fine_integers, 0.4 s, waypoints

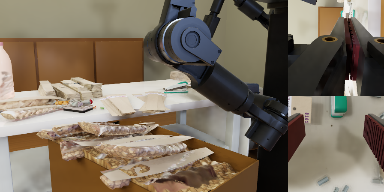R 476 -204 155, 25 22 -94, 85 -52 10, 58. L 181 18 74, 81 -59 -8, -6 4 -100, 1. Camera -352 856 257, 73 -65 -20, -66 -75 0
47637,-20391,15504,-26290,-15007,-5070,5790,18141,1814,7364,-8802,17274,-16036,77

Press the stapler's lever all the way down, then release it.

47598,-20260,15489,-26237,-15111,-4991,6020,23173,6517,8949,-10178,15913,-14832,0
